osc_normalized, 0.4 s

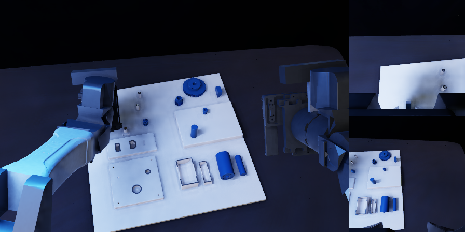R 333 -256 229, 73 -2 -69, -1 -100 2, 74. L 554 87 49, 81 -3 -59, -4 -100 -1, 27. Camera -3 3 823, 57 -9 -82, -15 -99 0

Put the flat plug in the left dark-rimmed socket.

[0.000, 0.000, 0.000, 0.000, 0.000, 0.000, -1.00, 0.005, -0.002, -0.018, 0.000, 0.000, 0.000, 0.21]
